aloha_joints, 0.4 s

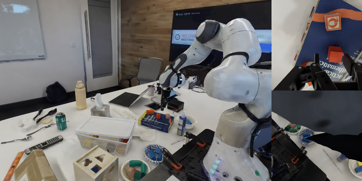R joints -54 51 22 -103 -23 151 -66, 556 -333 126, 10 6 -99, -70 71 -3, 46. Camera -93 563 667, 69 -64 -35, -67 -74 4
[-0.949, 0.882, 0.385, -1.789, -0.402, 2.641, -1.144, 0.53]

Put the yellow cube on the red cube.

[-1.303, 0.687, 0.504, -2.049, -0.391, 2.706, -1.482, 0.53]
